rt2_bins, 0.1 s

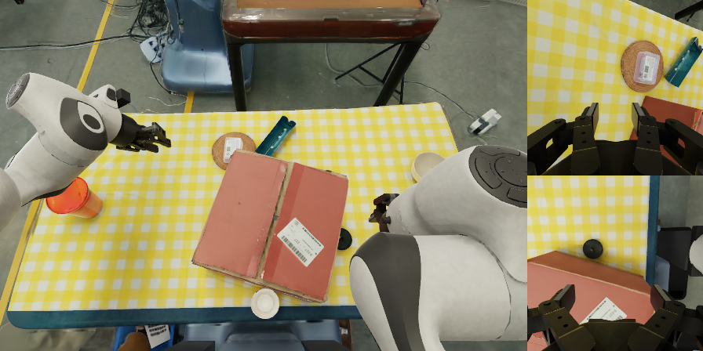R 327 -253 321, 0 0 -100, -100 2 0, 85. L 619 254 206, 18 -40 -90, 12 -90 42, 38. Camera 228 -34 876, 40 0 -91, -1 -100 -1

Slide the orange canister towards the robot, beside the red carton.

0 128 128 128 128 128 128 0 123 138 131 121 126 131 141
